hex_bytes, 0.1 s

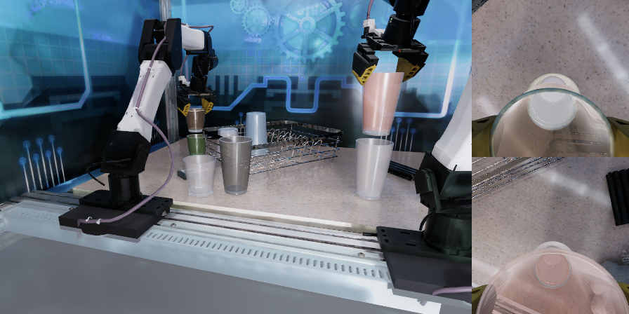R 331 10 700, -6 90 43, 99 -1 15, 81. L -147 129 1073, -18 95 25, 81 0 59, 71. Camera 294, 0 27 96, 100 0 0

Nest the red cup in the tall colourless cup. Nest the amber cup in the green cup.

7F080382D80080080091D800800800800800800ABB
